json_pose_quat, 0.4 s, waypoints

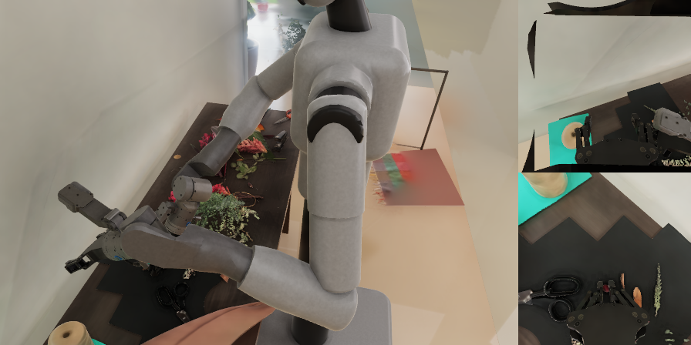R 410 199 25, 37 39 -84, 73 -68 1, 11. L 461 322 231, 77 -22 -60, -27 -96 1, 72. Camera -2 744 848, 18 -76 -62, -97 -23 0
{"right": {"position": [0.410, 0.199, 0.025], "rotation": [0.110, -0.879, -0.384, -0.260], "gripper": 0.011}, "left": {"position": [0.461, 0.322, 0.231], "rotation": [0.064, 0.888, -0.118, 0.440], "gripper": 0.072}}

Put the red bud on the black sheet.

{"right": {"position": [0.407, 0.201, 0.019], "rotation": [0.113, -0.879, -0.385, -0.257], "gripper": 0.007}}
